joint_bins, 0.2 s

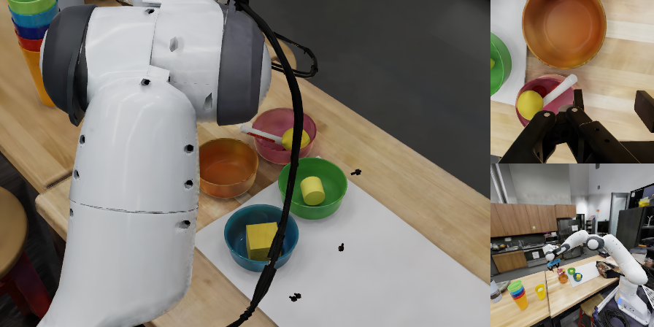R joints 30 40 5 -78 -13 112 45, 599 368 150, -2 -17 -99, 9 98 -17, 55. Camera -161 -266 965, 56 42 -71, 60 -80 0

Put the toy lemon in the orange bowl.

125 133 123 134 127 122 128 159
